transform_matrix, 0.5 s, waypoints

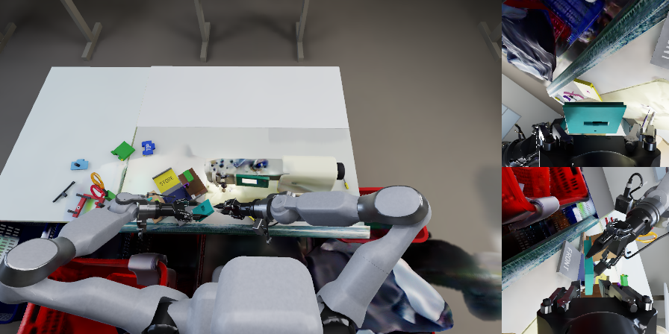R 366 138 156, 15 85 -50, 34 43 83, 26. L 369 198 126, 15 -88 -45, 76 39 -51, 78. Camera 59 -20 1171, 43 3 -90, 2 -100 -2
right matrix: -0.926 0.344 0.154 0.366 0.301 0.432 0.850 0.138 0.226 0.834 -0.504 0.156; gripper: 0.026
left matrix: -0.629 0.763 0.149 0.369 0.267 0.392 -0.881 0.198 -0.730 -0.514 -0.450 0.126; gripper: 0.078

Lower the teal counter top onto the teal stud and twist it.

right matrix: -0.926 0.345 0.155 0.371 0.302 0.430 0.851 0.170 0.227 0.834 -0.502 0.139
left matrix: -0.630 0.762 0.149 0.369 0.266 0.392 -0.881 0.198 -0.730 -0.515 -0.449 0.126; gripper: 0.037
